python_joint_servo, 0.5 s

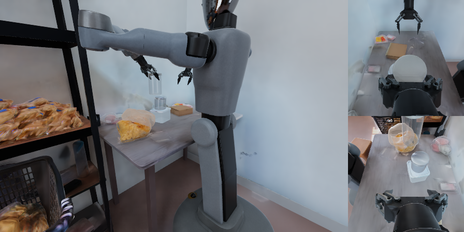R joints 70 24 -99 99 49 -20 -71, 430 -219 275, 0 50 -87, 100 0 0, 102. L joints 136 35 -119 -100 -54 38 65, 442 53 329, -2 -64 -77, -100 3 0, 88. Camera -383 712 397, 67 -68 -30, -72 -70 0
right.servo_j([1.218, 0.415, -1.724, 1.726, 0.856, -0.343, -1.231])
right.gripper.move(0.102)
left.servo_j([2.382, 0.609, -2.070, -1.737, -0.944, 0.659, 1.131])
left.gripper.move(0.088)

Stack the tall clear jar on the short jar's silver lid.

right.gripper.move(0.103)
left.servo_j([2.323, 0.817, -1.964, -1.585, -1.035, 0.608, 1.063])
left.gripper.move(0.070)
